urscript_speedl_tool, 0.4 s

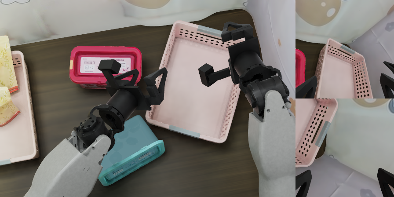R 197 1028 435, -19 59 78, -27 -80 54, 89. L 2 1054 367, 53 32 78, 73 -65 -23, 90. Camera 1257, 0 96 28, 100 0 0

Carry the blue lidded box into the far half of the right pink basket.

speedl(in_tool([0.000, 0.000, 0.000, 0.00, 0.00, 0.00]), a=5) # right
rq_move(3) # right
speedl(in_tool([-0.008, -0.065, -0.059, 0.05, 0.24, 0.01]), a=5) # left
rq_move(2) # left
